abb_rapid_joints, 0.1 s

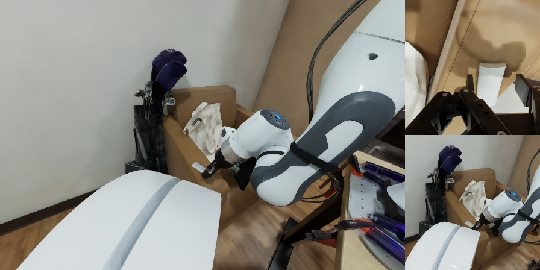R joints 47 54 -10 -119 26 195 9, 542 300 31, 43 6 -90, -14 99 0, 54. Camera 333 600 472, 53 -61 -59, -70 -71 10
MoveAbsJ [47.1,53.8,-10.3,-118.7,25.6,194.8,8.7], vmax, fine, tool0;
g_MoveTo 53.8;

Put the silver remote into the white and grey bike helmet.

MoveAbsJ [46.1,55.3,-9.7,-117.2,25.5,195.3,8.9], vmax, fine, tool0;
g_MoveTo 54.3;
